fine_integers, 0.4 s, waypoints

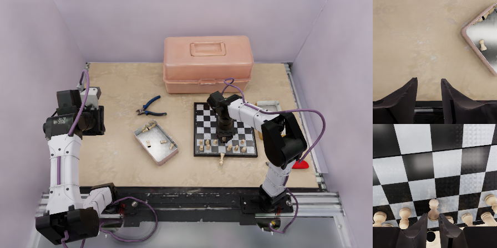R 269 -157 44, 10 -12 -99, -9 -99 11, 14. L 232 334 222, 57 0 -82, -1 -100 -1, 32. Camera -162 13 956, 49 0 -87, -1 -100 0
26894,-15681,4418,30205,-1259,1595,1433,23224,33397,22249,-29919,191,-9452,3208

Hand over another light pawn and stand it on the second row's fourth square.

27284,-15339,13990,30252,-1393,1793,0,24459,28396,23308,-30040,3641,-10654,4164
